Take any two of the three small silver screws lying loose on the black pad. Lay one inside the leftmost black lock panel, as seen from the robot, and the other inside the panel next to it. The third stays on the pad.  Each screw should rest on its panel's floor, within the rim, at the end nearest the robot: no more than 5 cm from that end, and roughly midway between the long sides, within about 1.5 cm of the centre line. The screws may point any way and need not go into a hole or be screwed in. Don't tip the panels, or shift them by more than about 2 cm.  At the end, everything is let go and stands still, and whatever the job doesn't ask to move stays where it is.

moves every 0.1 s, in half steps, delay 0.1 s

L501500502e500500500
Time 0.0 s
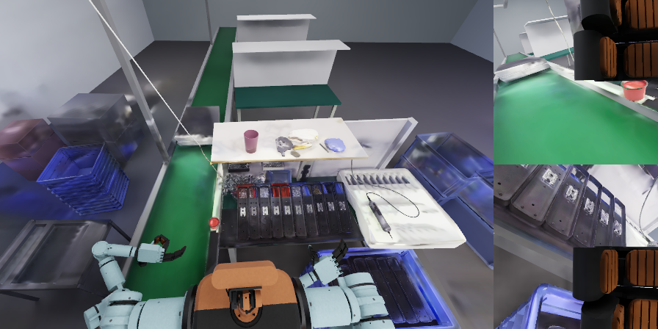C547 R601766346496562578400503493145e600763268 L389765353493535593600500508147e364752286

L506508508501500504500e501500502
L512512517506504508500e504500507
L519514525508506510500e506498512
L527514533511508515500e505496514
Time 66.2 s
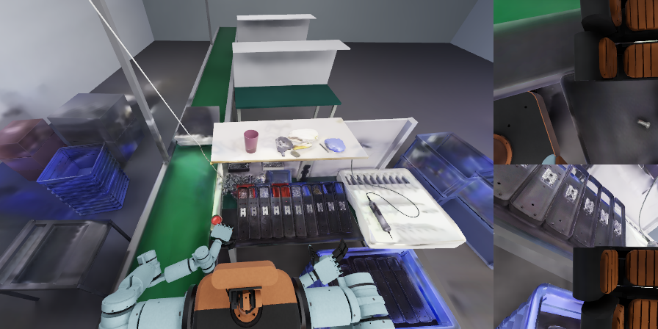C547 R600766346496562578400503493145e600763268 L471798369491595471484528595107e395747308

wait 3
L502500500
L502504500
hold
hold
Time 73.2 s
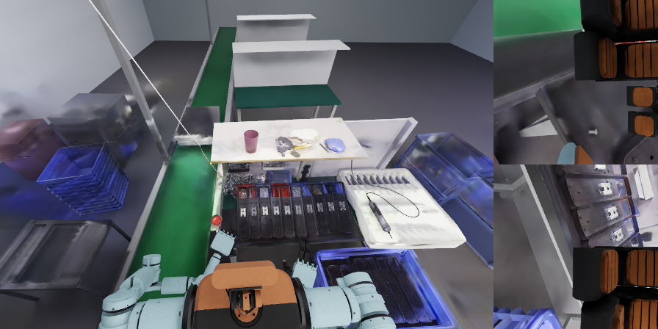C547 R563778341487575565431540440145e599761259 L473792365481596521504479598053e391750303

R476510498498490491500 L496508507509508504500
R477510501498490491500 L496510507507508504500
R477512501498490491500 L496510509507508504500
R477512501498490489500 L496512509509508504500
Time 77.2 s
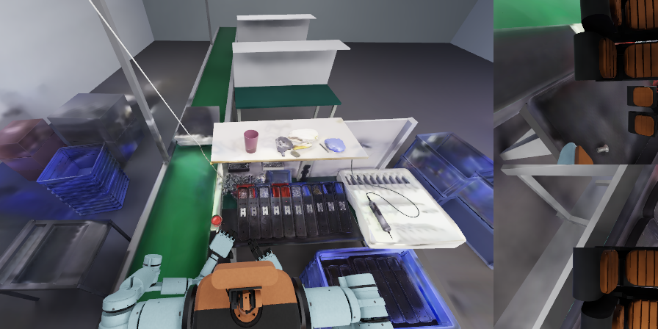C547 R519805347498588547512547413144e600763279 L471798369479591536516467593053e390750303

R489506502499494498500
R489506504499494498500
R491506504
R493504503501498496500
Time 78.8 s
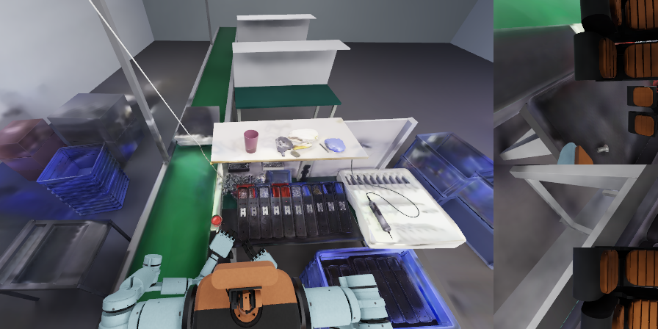C547 R513808348500589545522544413144e599763283 L471798369479591536516467593053e390750303

R496502501
R496502501
R496502501500498498500
R496502501
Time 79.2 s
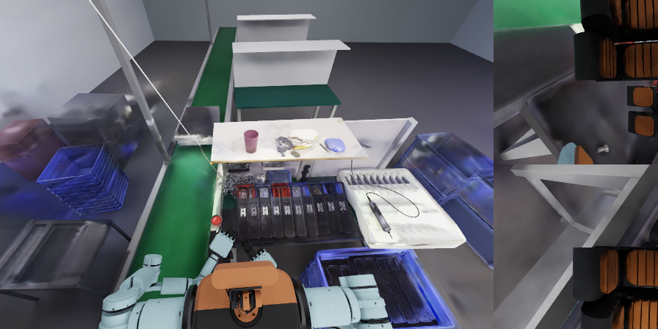C547 R513809349500589546523544413144e598762284 L471798369479591536516467593053e390750303

hold
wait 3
R500500498498498500500 L502504499
R499500498498496501500 L503506495
R497500497 L501506494
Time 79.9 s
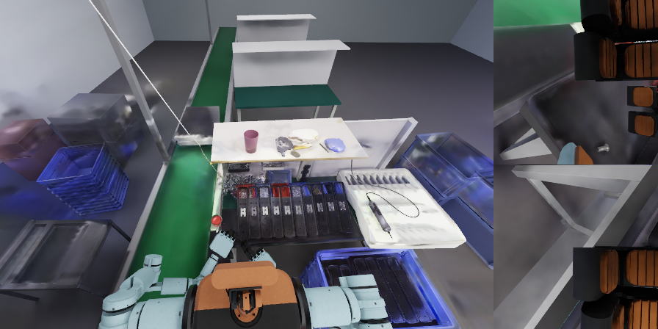C547 R511809348499589545525544414144e599762284 L472799369479591536516467593053e391750303

R499502498500496500500 L501506496
L501506496
R499500498 L503506495
R499500498498496500500 L503506497
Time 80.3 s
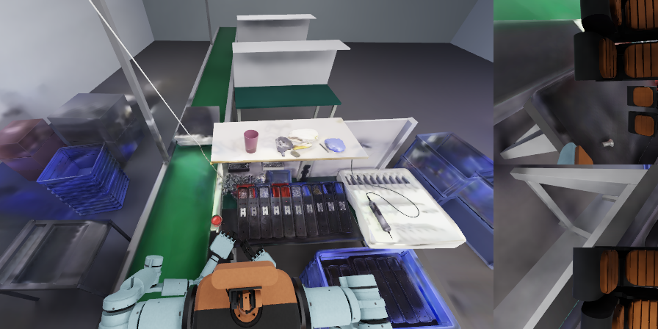C547 R511809348498589545526544414144e599762285 L472800368479591536516467593053e391751302

R499500498 L500504498
R499500498500496500500 L500504498
R497500497 L501504496
R500500500500496500500 L501504496
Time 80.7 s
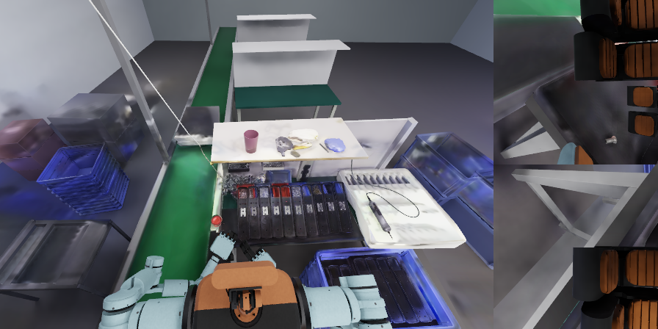C547 R511809348498589545528544415144e600762286 L472801367479591536516467593053e392751302

R499500498 L500504498
R500502498498498500500 L500504498
hold
R498500500 L500502498
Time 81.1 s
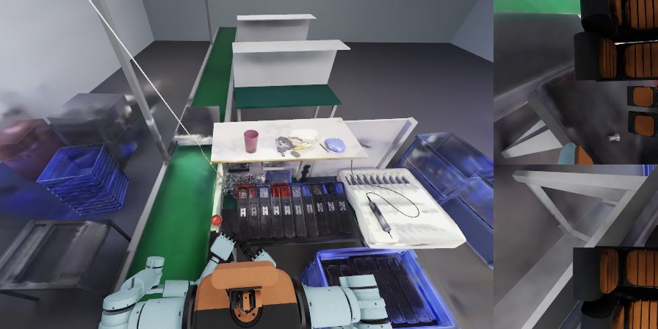C547 R511809347497589545530543415144e600762286 L472802367479591536516467593053e393751301

R499500498500496502500 L502504499
R499500498 L502506499
L500504500
L500502500
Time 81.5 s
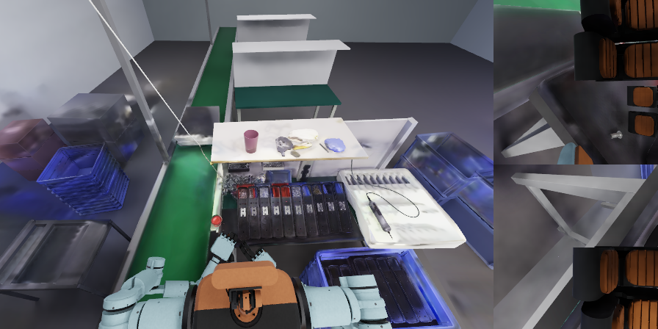C547 R511809347495590544530543415144e601762287 L473803366479591536516467593053e393752301

hold
hold
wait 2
L500502500
L500504498
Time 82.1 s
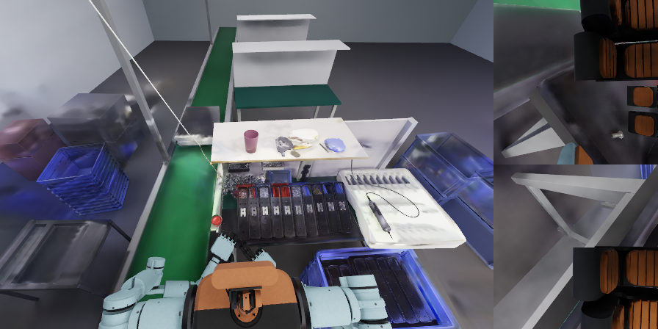C547 R510809347495590544530543415144e601762287 L473803367479591536516467593053e393752301

L500504498
L500504500
L502504500
hold
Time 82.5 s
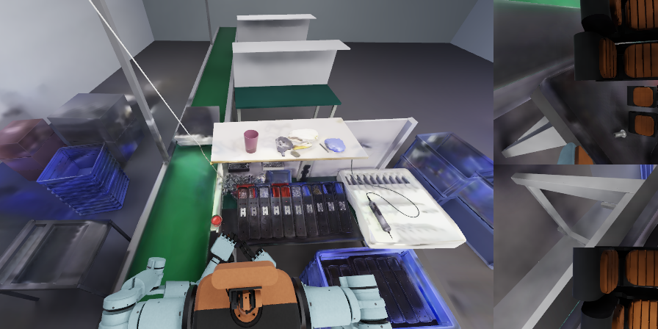C547 R510809347495590544530543415144e601762287 L473804366479591536516467593053e394752301

hold
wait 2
L500502500
L500502500
hold
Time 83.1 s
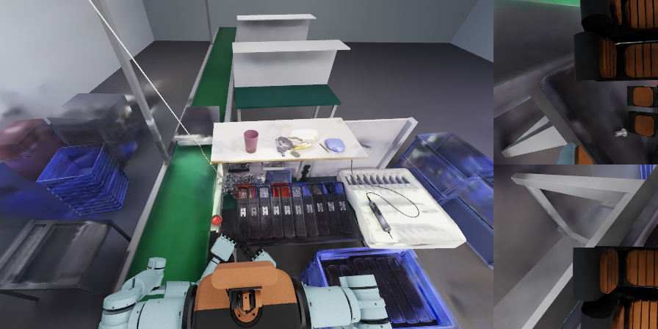C547 R510809347495590544530543415144e601762287 L473804366479591536516467593053e394752300

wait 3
L500502500
L500504500
hold
hold
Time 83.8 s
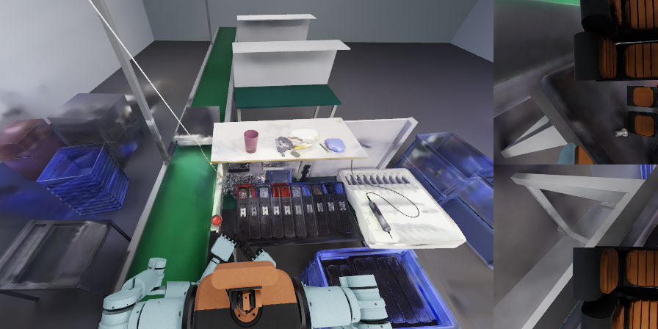C547 R510809347495590544530543415144e601762287 L473804366480591536516467593053e395752300

hold
hold
L500502500
L500504500
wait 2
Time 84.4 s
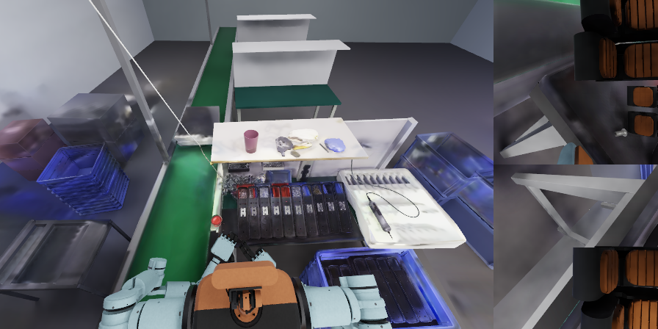C547 R510809347495590544530543415144e601762287 L473804367480591536516466593053e395752300

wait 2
L500498498
L502496499
L499498496
L496500491
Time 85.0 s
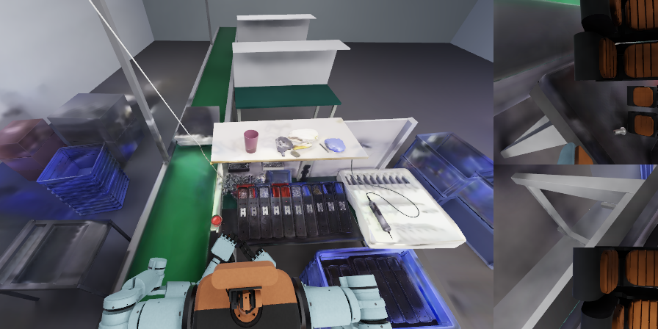C547 R510809347495590544530543415144e601762287 L474804366480591536516467593053e395752300

L496502493
L497500493
L497500493
L497502493
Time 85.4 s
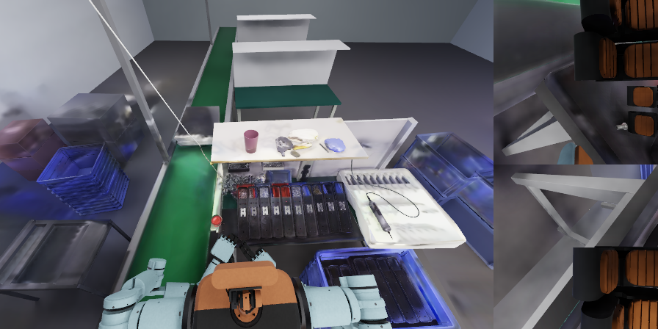C547 R510809347495590544530543415144e601762287 L473804364480591536516467593053e394753300

L499500496
L499500496
L499500496
L499502496
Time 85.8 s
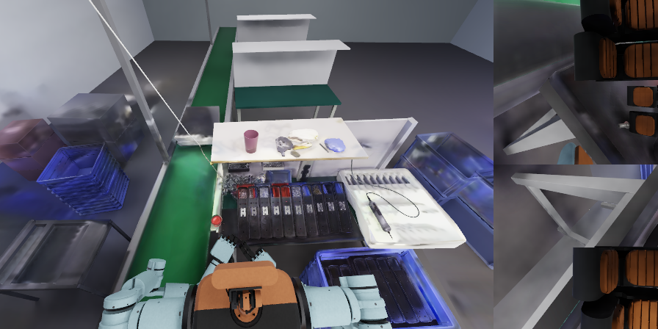C547 R510809347495590544530543415144e601762287 L473804363480591536516467593054e393753299

L499502496
L499500496
L499500496
L499500496
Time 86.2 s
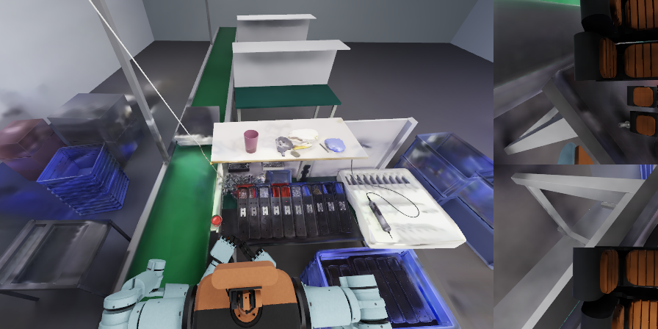C547 R510809347495590544530543415144e601762287 L473804362480591536516467593054e393753299

L499500496
L499500496
L499502496
L499502496
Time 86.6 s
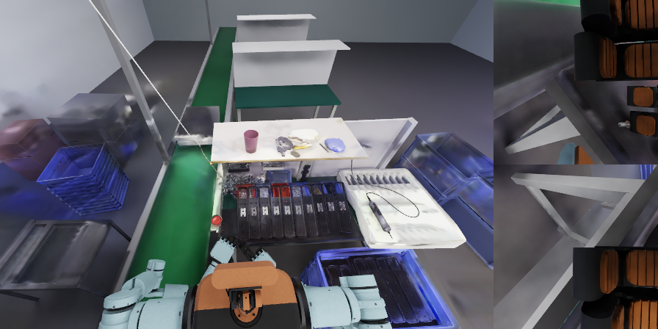C547 R510809347495590544530543415144e601762287 L473804361480591536516467593054e393753298

L499500496
hold
hold
hold
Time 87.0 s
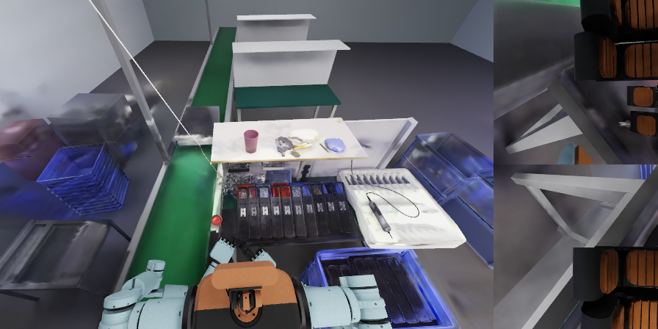C547 R510809347495590544530543415144e601762287 L472804361480591536516467593055e392753298

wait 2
L502500500
L501498502
L499498504
L495500505
L495500503
L498500500
L499500498
hold
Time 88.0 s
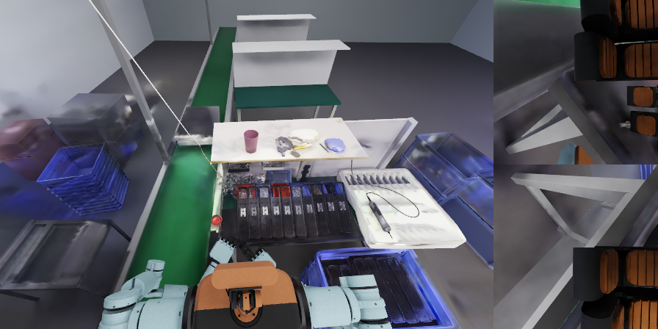C547 R510809347495590544530543415144e601762287 L472804361480591536516467593055e392753298

L499500498
L497500495
L497500495
L499500496
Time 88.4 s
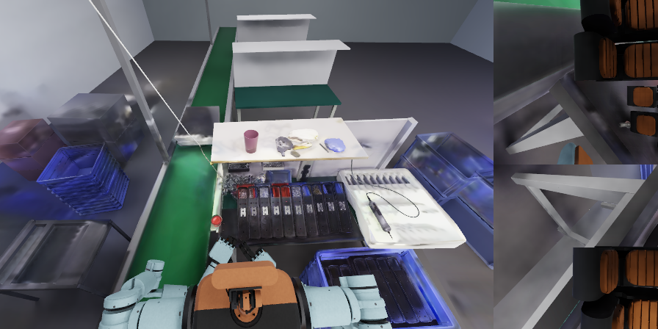C547 R510809347495590544530543415144e601762287 L471804361480591536516467593055e391753298

L499500496
L499500496
L497500497
L497500497
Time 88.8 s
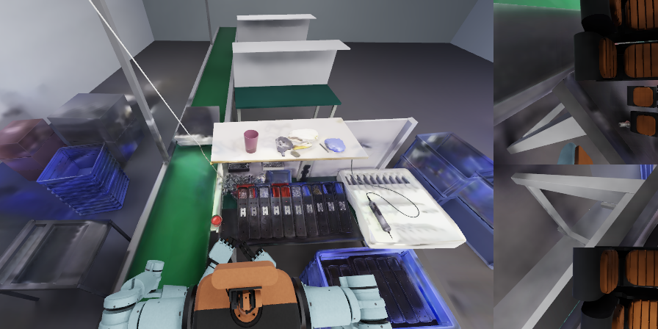C547 R510809347495590544530543415144e601762287 L471804360480591536516467593055e391753298

L499500496
hold
hold
hold
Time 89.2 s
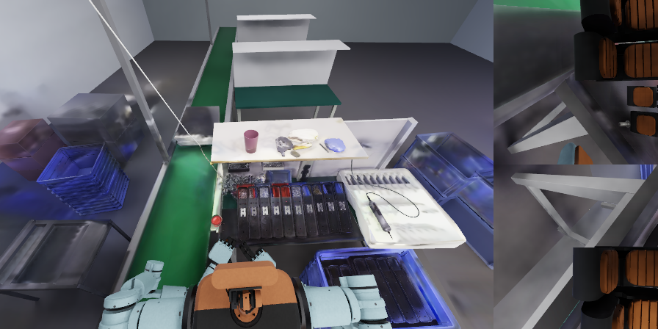C547 R510809347495590544530543415144e601762287 L471804359480591536516467593055e391753298

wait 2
L497500497
L495500495
L497500495
L497500495
hold
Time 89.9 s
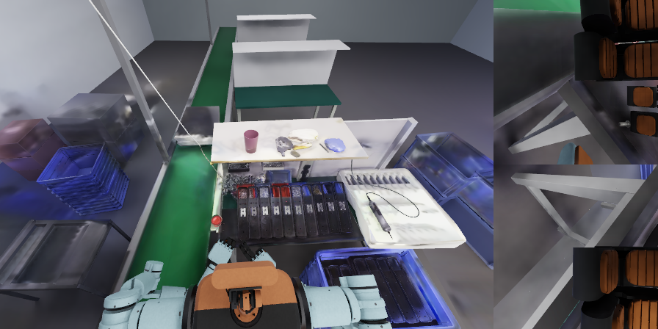C547 R510809347495590544530543415144e601762287 L470804358480591536516467593055e390753297

hold
L503500505
L506498508
L504496507
L504498507
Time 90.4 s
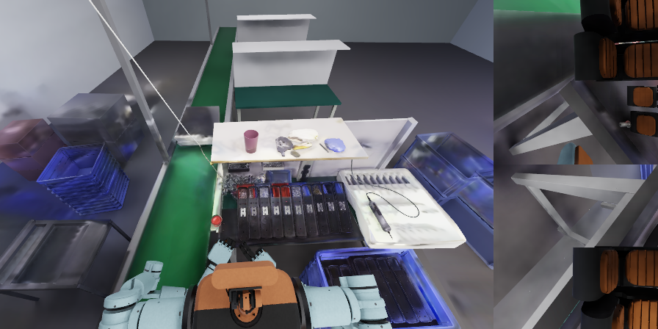C547 R510809347495590544530543415144e601762287 L470804358479591536517467593055e390753297

L504500507
L503500507
L503500507
L503500507
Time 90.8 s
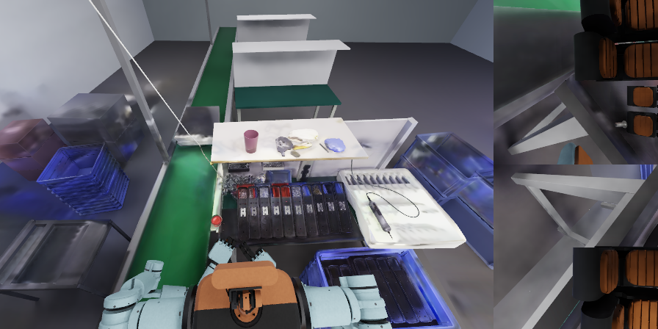C547 R510809347495590544530543415144e601762287 L471804360480591536517467593052e391753298

L503500505
L503500505
L503500505
L503500505
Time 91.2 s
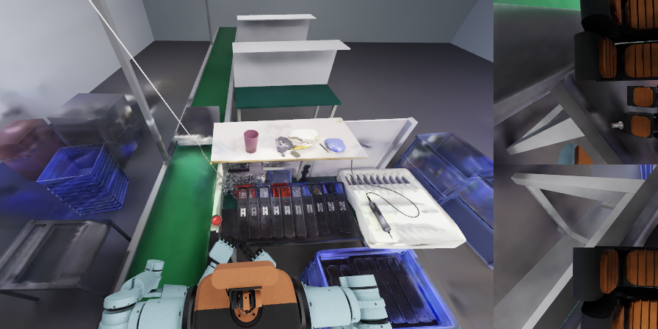C547 R510809347495590544530543415144e601762287 L471804361480591536517467593050e391753298

L501500504
L501500504
L503500505
L503500505
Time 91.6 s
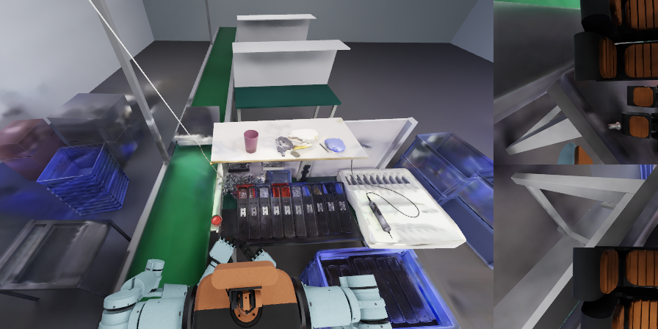C547 R510809347495590544530543415144e601762287 L472804362480591536517467593049e392753299

L501500504
L501500504
L503500505
hold
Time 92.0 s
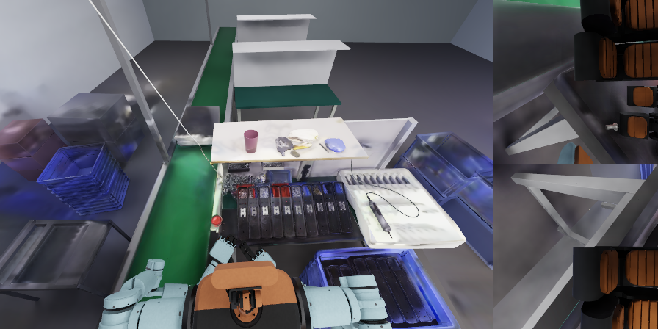C547 R510809347495590544530543415144e601762287 L472804363480591536517467593047e392753299

hold
hold
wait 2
L500498500500500500479
L500498500500500500479
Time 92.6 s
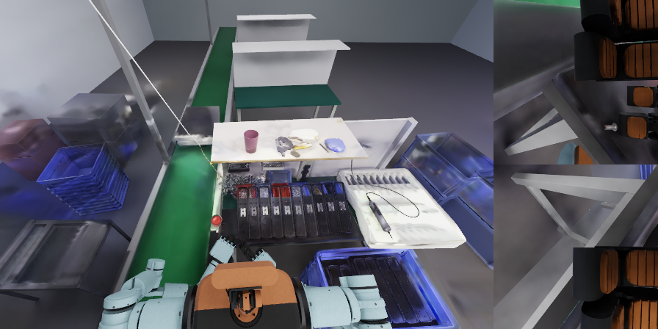C547 R510809347495590544530544415144e601762287 L472804363480591536517467593038e393753299

hold
hold
hold
hold
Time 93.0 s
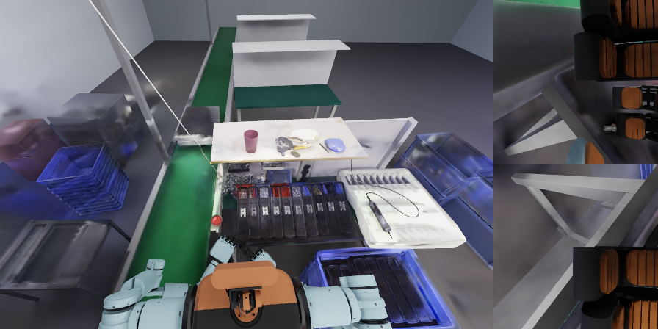C547 R510809347495590544530544415144e601762287 L472804363480591536517467593028e392752300

L500494500
L501492502
L501494506501512502500
L499500506503522503500
L497500505503512503500
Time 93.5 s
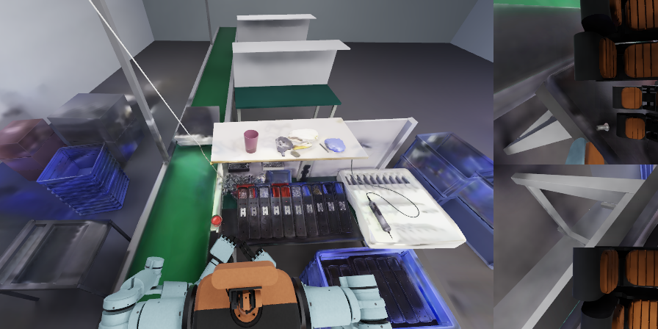C547 R510809347495590544530544415144e601762287 L473802364483591538524467591029e390751302

L497500505501512502500
L499500504501518502500
L496500507505516505500
L499500506503514503500
